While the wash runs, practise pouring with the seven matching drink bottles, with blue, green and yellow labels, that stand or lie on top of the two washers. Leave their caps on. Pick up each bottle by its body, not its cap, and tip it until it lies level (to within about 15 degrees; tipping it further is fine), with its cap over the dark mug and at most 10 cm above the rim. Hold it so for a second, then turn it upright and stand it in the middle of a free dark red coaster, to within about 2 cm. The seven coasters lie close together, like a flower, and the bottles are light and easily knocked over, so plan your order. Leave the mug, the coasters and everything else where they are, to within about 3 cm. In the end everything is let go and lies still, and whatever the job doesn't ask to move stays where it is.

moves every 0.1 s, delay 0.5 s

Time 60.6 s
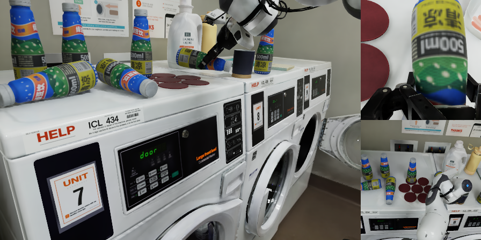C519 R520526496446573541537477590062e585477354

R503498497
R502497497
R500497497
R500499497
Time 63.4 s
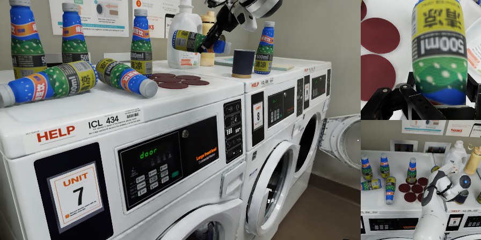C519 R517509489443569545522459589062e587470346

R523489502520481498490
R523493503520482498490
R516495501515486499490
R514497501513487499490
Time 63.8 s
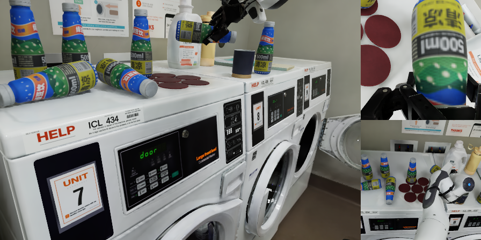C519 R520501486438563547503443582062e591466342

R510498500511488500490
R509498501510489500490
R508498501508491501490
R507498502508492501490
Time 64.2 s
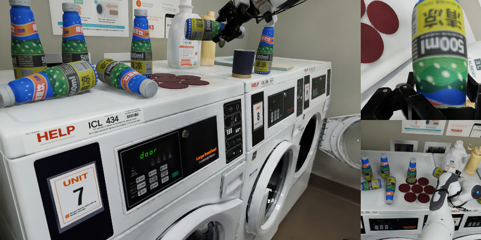C519 R527498487433556548489428569062e595464340

R507497502508492501490
R507498502508492501490
R506497502506494501490
R505498502505495502490
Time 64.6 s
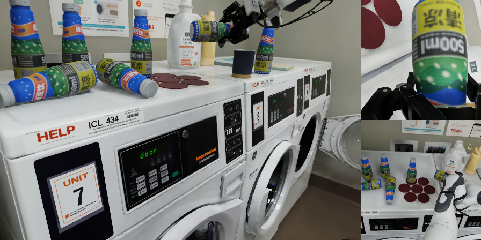C519 R531499488429553547481422560062e597464340

R504497502505495502490
R502497501504495502490
R501497502503496502490
R500496502502497502490
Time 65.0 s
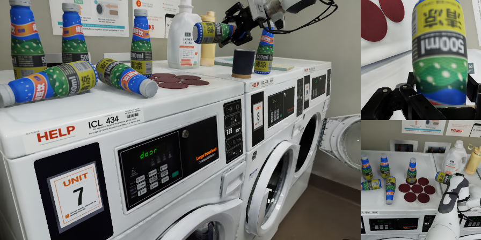C519 R534499488427551546477419554062e598464341

R499496502502498502490
R499496502502498502490
R500497503
R501497503
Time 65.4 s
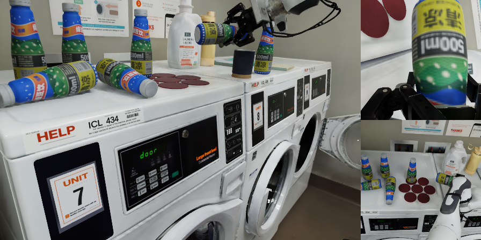C519 R535500488426550545475417551062e598464341

R500498503
R499498503
R498498502
R498499502
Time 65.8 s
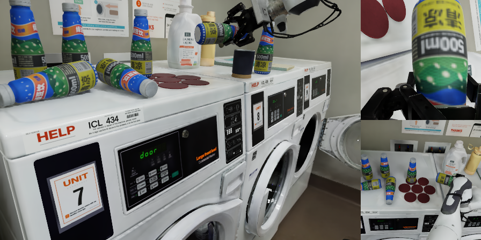C519 R535499488425549544475417549062e599464341

R499499503
R500500503
R500501503
R500502502
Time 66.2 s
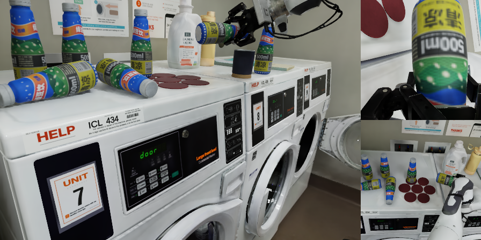C519 R535499488424548544475416549062e599464341

R500502502
R500502502
hold
hold
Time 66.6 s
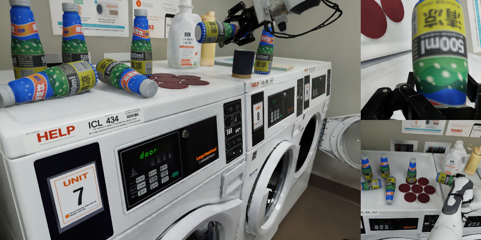C519 R535498488424548544475416548062e599464341

hold
hold
hold
R497500499502499498490
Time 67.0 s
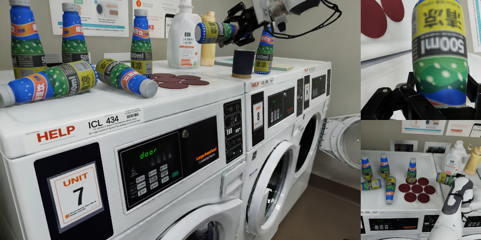C519 R535499488424548544475416548062e599464342

R492500499505497496490
R484500498510494492490
R477502497514491488490
R472503497517490485490
R470504499519489483490
R470504500520489482490
R470503501521489482490
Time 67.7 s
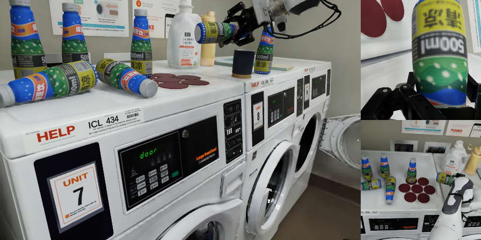C519 R534498488424548544474415546062e599465342

R471503501522489482490
R471502501522488482490
R472502501522488482490
R472502501522488482490
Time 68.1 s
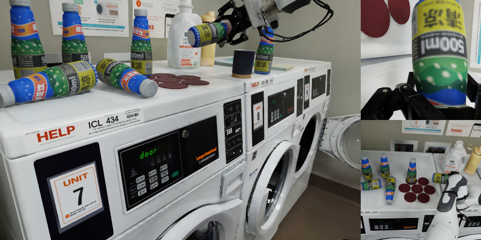C519 R527499487425550543460414530062e597465342

R472502501522488482490
R471501501522488482490
R470501501522488483490
R470500501522488483490
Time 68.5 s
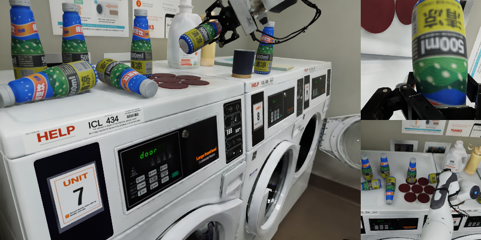C519 R518499486427553543444418508062e594466343

R470500500522488483490
R471500500522488482490
R470499500522487482490
R470499500522487483490
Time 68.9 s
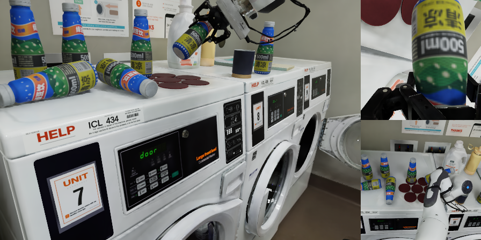C519 R510500485430556545432428485062e591467343

R469499500523487483490
R469499500523487483490
R469499500523487483490
R468499499523487483490
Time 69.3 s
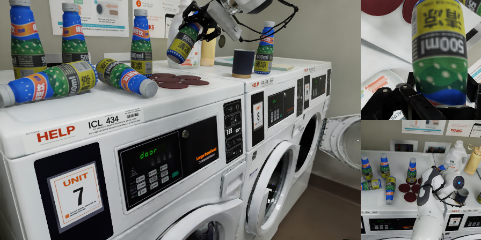C519 R502501484434558547426444464062e588468344

R470499499521488484490
R471500499520489485490
R476501500517491487490
R480503501515493489490
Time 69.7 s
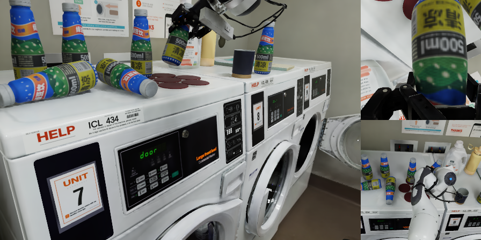C519 R493501483436559549424464446062e584470345

R486504501512495492490
R490505502510496494490
R493506501508497496490
R495506501507498497490
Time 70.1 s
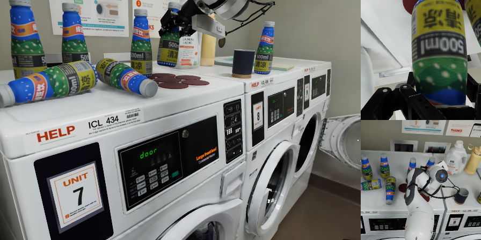C519 R485502482439560552427484433062e581472346

R496504499506498498490
R496504498505498498490
R496504496504498498490
R497504496504499499490
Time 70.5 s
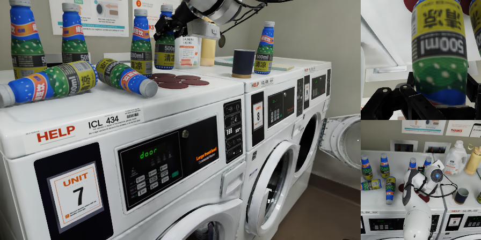C519 R482505482440559554430494429062e579474347

R497504496504499499490
R497504495504499499490
R498503495504499499490
R498502494504498499490
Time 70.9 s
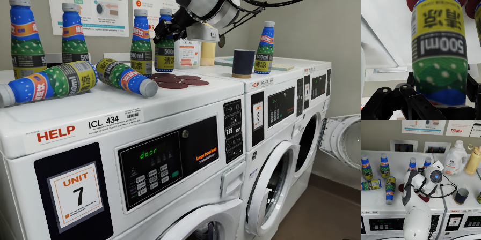C519 R481508483441559555430496429062e578474347

R498501494504498499490
R498500494504498499490
R499500494504499499490
R499499495503499499490
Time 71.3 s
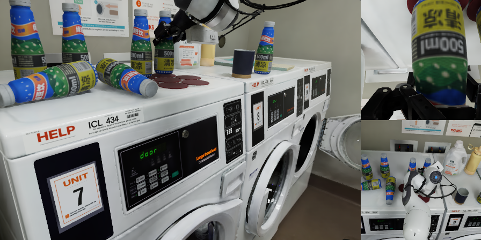C519 R481509483441559555430496429062e578475348

R499499494503499499490
R499499494503498499490
R500499494
R501499494
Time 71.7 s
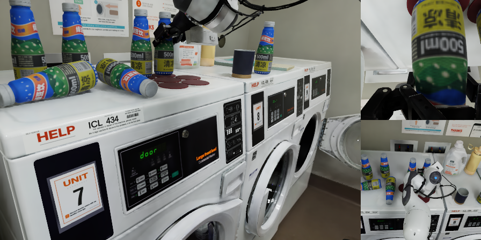C519 R481510483441559555430497429062e577475348

R502499495
R502499496
R502499498
hold
